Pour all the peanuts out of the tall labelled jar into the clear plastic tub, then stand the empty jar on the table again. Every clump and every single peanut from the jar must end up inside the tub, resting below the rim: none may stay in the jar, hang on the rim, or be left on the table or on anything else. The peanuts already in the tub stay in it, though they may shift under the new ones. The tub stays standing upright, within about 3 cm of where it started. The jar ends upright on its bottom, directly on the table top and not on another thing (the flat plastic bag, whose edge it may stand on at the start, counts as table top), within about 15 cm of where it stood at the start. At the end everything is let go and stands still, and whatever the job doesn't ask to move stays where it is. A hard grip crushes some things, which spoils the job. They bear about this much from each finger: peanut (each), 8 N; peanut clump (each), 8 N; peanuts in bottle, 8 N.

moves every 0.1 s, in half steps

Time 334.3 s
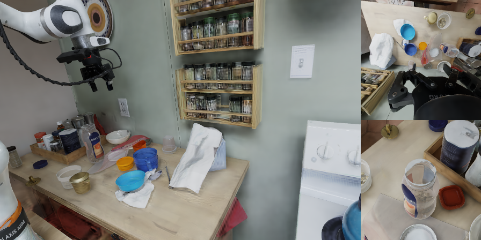C520 R416542463510599507411506545088e366465346

R490512497494488492500
R478524496488476484500
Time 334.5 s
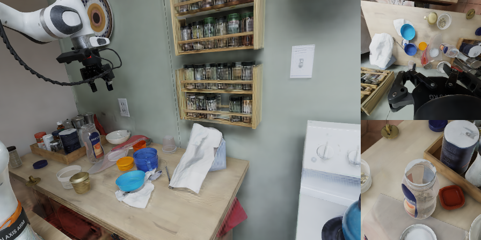C520 R415543463511599506410507543088e366465346

R469532493483464474500
R461534493479460471500
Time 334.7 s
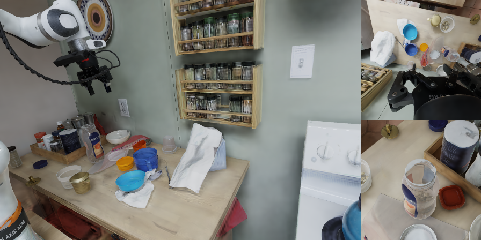C520 R412546462516599502407514535088e366465346

R460532494480458469500
R462530493480456469500
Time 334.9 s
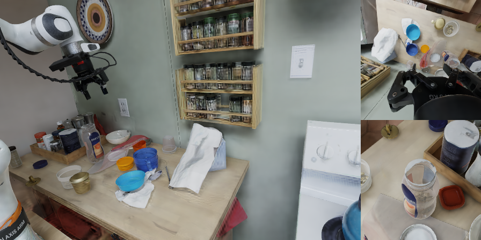C520 R408548462523597499406522524088e365465346

R464528494480456469500
R466528494478456468500
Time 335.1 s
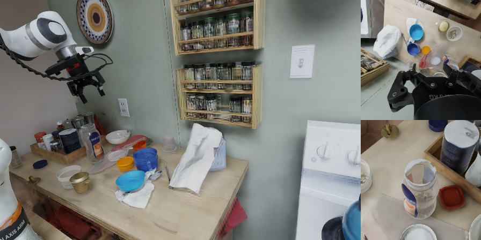C520 R405551461530595497406530513088e364466346

R466528494478456468500
R464528494478456468500
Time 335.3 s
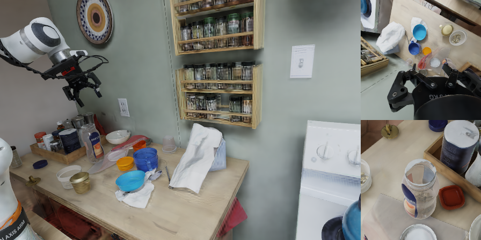C520 R402553461538592496407538501088e363466346

R464528494478456468500
R464526494480456469500
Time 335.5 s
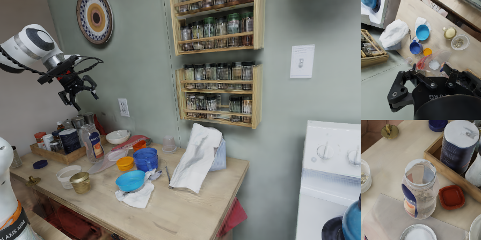C520 R398556460545589495411544489088e363466347

R466526494478456468500
R466526496478456468500
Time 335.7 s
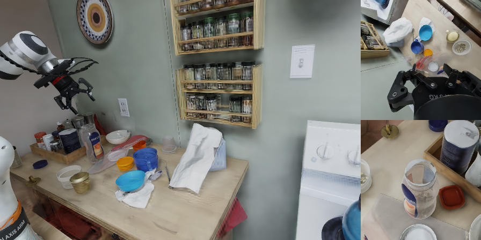C520 R395558460552585496416550477088e362466347

R465526498478458468500
R465528498478458468500
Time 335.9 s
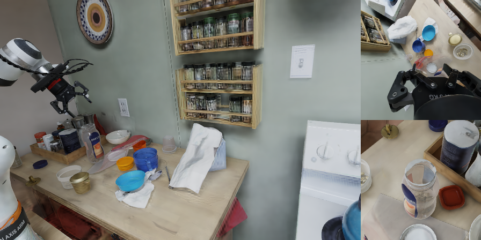C520 R392561460558581498423554466088e361466348

R465528498478458468500
R465526498478458468500
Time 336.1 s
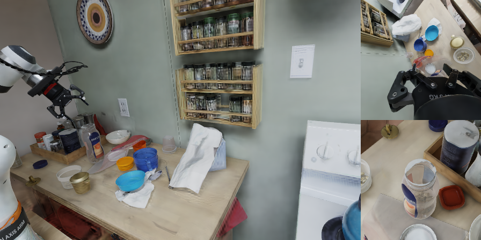C520 R389563459564577500432558455088e361466349

R465526498476458468500
R465526498476458468500
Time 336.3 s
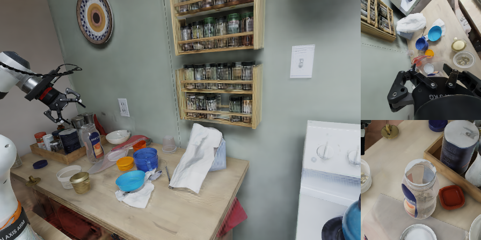C520 R385566459570572504441560445088e361466350

R467526499476458468500
R466528501476458468500
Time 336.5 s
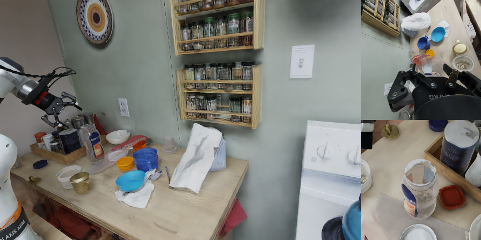C520 R382568459574567508452560436088e360466352

R466528502476458468500
R465530504477458466500
